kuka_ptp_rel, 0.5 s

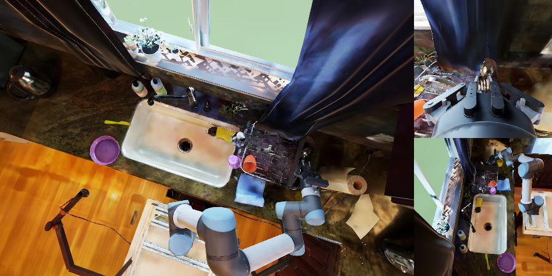R joints -246 -62 94 -148 -38 -58, 579 -497 210, 83 7 -55, 9 -100 0, 23. Camera 396 -20 1271, 15 5 -99, 30 -95 0

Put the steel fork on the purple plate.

PTP_REL {A1 0.25, A2 -1.70, A3 -2.26, A4 3.66, A5 -0.11, A6 0.37}
GRIP(0.0)
